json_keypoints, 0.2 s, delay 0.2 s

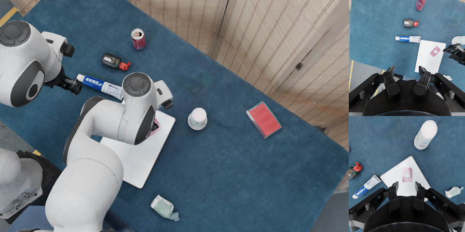R 437 32 148, 0 1 -100, -31 -95 -1, 50. L 321 244 300, 0 0 -100, 40 -92 0, 70. Camera 277 -237 1266, 20 17 -96, 66 -75 0
{"right": {"points": [437.6, 30.3, 268.0, 448.0, 64.8, 148.4, 426.6, -1.4, 147.6]}, "left": {"points": [321.7, 244.9, 420.0, 339.2, 203.3, 300.1, 303.5, 285.6, 300.0]}}

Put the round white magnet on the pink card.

{"right": {"points": [436.9, 30.4, 261.4, 447.3, 63.4, 141.4, 425.8, -2.7, 141.4]}, "left": {"points": [321.7, 244.8, 420.0, 339.2, 203.3, 300.1, 303.5, 285.6, 299.9]}}
